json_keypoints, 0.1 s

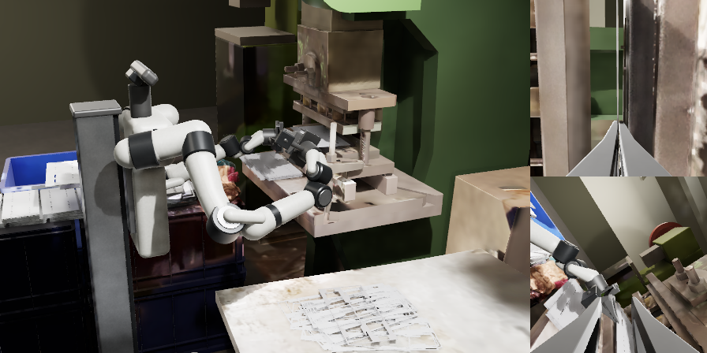R 393 -110 404, -15 97 17, 53 -7 85, 23. L 566 155 312, 93 -37 -1, -1 -1 -100, 1. Camera -335 -1691 915, 36 87 -34, 92 -38 0
{"right": {"points": [411.2, -227.0, 383.3, 381.9, -108.6, 385.3, 404.8, -111.5, 422.2]}, "left": {"points": [453.8, 199.2, 313.3, 565.4, 155.2, 301.7, 565.7, 155.4, 322.8]}}

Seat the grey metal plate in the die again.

{"right": {"points": [411.2, -227.0, 383.4, 381.7, -108.6, 384.9, 404.9, -111.5, 422.5]}, "left": {"points": [457.6, 188.3, 313.2, 572.3, 153.1, 303.0, 572.4, 153.3, 323.0]}}
